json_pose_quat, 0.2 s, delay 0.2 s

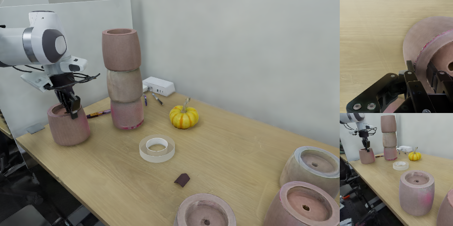R 419 327 129, -1 -1 -100, 7 100 -1, 23. Camera 76 -368 556, 69 50 -52, 59 -81 0
{"arm": {"position": [0.419, 0.327, 0.129], "rotation": [0.003, -0.034, -0.999, 0.005], "gripper": 0.023}}

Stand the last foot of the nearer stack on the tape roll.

{"arm": {"position": [0.419, 0.329, 0.180], "rotation": [-0.002, -0.035, -0.999, 0.000], "gripper": 0.000}}
